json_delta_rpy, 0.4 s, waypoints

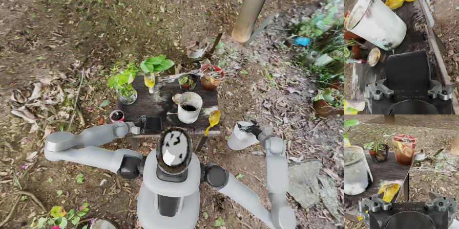R 416 -452 256, 75 31 -59, 36 -93 -2, 101. L 385 204 127, 54 -50 -68, -79 0 -62, 89. Camera -169 3 1377, 46 3 -89, 11 -99 2

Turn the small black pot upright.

{"left": {"position": {"x": 14.3, "y": -3.3, "z": 9.1}, "rotation": {"roll": -1.9, "pitch": 15.7, "yaw": 6.8}, "grip": 0.48}}
